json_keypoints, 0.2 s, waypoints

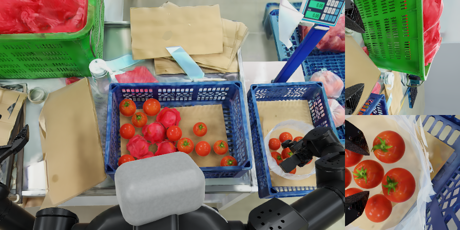R 362 -571 63, 16 -2 -99, 81 57 12, 70. L 377 455 509, 90 -34 -26, -35 -94 1, 92. Camera 12 -26 1397, 38 -1 -92, -2 -100 1
{"right": {"points": [342.6, -568.5, 181.5, 325.9, -596.2, 57.5, 398.5, -544.9, 68.7]}, "left": {"points": [268.1, 496.0, 540.0, 356.7, 402.1, 509.9, 396.4, 507.2, 508.8]}}

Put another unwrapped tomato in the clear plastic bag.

{"right": {"points": [338.7, -564.3, 256.3, 322.6, -591.7, 132.2, 395.3, -540.3, 143.9]}}
